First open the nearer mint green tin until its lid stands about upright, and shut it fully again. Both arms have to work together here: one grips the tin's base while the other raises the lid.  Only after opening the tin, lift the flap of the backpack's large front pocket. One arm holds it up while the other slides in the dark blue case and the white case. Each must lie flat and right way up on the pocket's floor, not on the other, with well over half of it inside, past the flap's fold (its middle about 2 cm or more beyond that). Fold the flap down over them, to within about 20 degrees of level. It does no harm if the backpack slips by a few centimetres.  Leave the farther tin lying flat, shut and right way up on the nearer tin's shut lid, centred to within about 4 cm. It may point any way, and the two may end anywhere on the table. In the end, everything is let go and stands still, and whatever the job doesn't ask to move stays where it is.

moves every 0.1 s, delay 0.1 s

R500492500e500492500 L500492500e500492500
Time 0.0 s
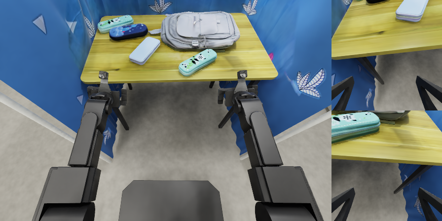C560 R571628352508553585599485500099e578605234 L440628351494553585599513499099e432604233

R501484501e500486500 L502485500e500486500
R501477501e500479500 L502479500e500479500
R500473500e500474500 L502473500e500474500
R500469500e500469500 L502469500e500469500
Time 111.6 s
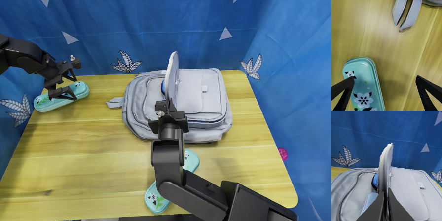C560 R501593315504511599598479498005e563606240 L405616343523597505533497406099e383542275

R492506502498501489500 L466501504498494506500
R491507502498501488500 L458500507498492507500
R495506501498501493500 L473499506499494504500
R495507501498501493500 L477500505499495504500
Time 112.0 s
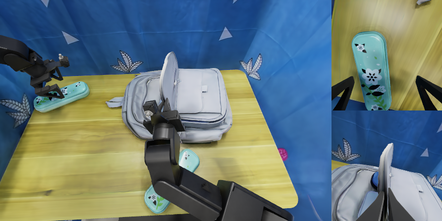C560 R498594315506511599594466498005e561607240 L390616344514599505542499409099e384539277

R492508502498501489500 L474502506499496505500e508488515
R491510502498501487500 L465500509499493506500e512485520
R495508502498501492500 L471499504498495506500
R493509502498501490500 L490501501499496501500
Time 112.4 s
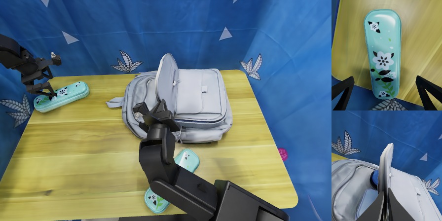C560 R496596315508512599588453499005e559607240 L379616346507600505547501412099e386535281

R490510503497501484500 L501502500
R488514503497501481500e493499511 L504502500
R488515503497501481500e494498513 L504501501
R488515505498499480500 L503502501
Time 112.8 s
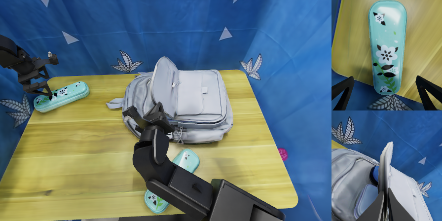C560 R492600315512513598574432500005e557607241 L379616346507600504547500412099e387535282

R489515504498500480500 L502502500
R490514504498500480500
R490515504497500481500
R491516504497500480500 Le500495502
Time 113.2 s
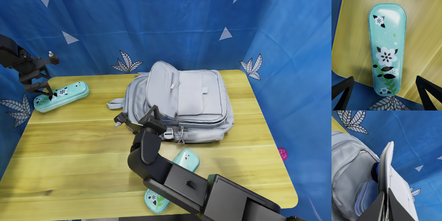C560 R488606316515513598552415504005e555606245 L380616346507600504547500412099e387535282

R492517504498501480500 Le500495502
R493517504498501482500e490501499 L494498499499501503500
R495515504498501484500e490501496 L500496504
R497512502498501489500 L500497504
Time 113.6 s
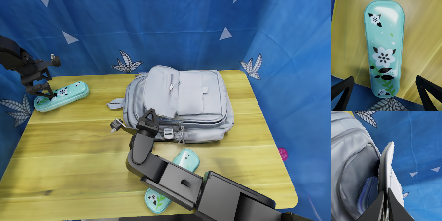C560 R486611317519511598528404505005e553605246 L380617346507600503547500411099e387534283

R499508501498501494500
R499508501498501494500
R498509501499501493500
R498510501499501492500e493502493
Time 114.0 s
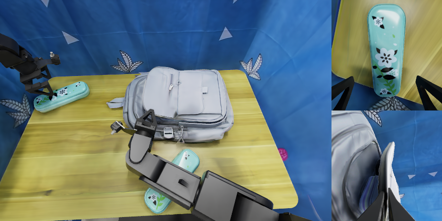C560 R485614317520511597519402507005e551606246 L380617346507600503546500411099e388533283

R498511500498500491500e493502492
R499510500497501493500
R500508500498501496500
R499505500
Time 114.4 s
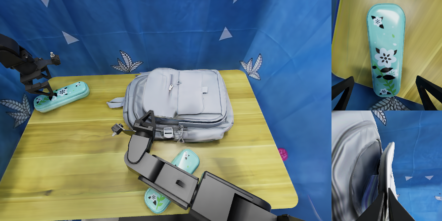C560 R485616317521510597509401508005e550606245 L380617346507600503546500411099e388533283

R499503500
R499503500
R499503500
R499503500
R499502500
R500502499
